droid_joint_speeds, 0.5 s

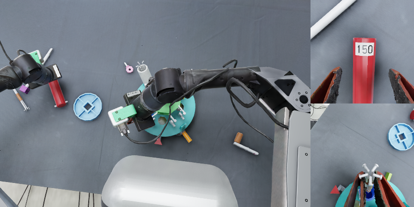R joints 41 173 -72 5 -61 -22, 323 115 225, -20 46 -86, 86 50 7, 9. L joints -24 121 -81 27 71 -76, 469 438 64, 22 13 -97, 50 -87 0, 53. Camera 159 23 1027, 26 3 -96, 10 -99 0

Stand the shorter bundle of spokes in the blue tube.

[-0.03, -0.01, -0.01, -0.02, -0.01, -0.01, 1.00, 0.00, 0.00, 0.00, 0.00, 0.00, 0.00, 0.35]
